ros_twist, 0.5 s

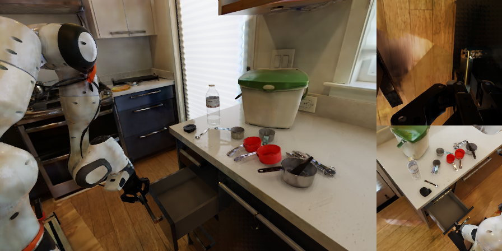R 361 127 -226, 25 -10 -96, 94 -23 26, 15. Camera 85 -458 386, 65 64 -41, 67 -73 -8

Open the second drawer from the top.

twist: {linear: {x: 0.001, y: 0.000, z: 0.000}, angular: {x: 0.00, y: 0.00, z: 0.00}}
gripper: {position: 0.000}
